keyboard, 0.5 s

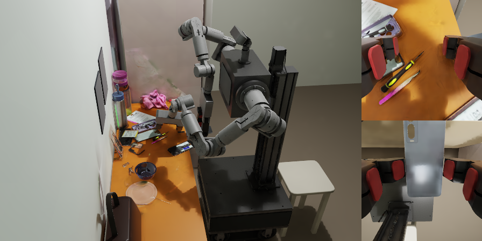R 135 1278 1736, -9 100 2, -10 -2 99, 60. L -76 1235 1730, -9 76 65, 99 16 -4, 106. Camera 1273, 0 56 83, 100 0 0

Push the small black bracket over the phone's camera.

R> a1 s1 x11 L> d2 r1 w2 x1
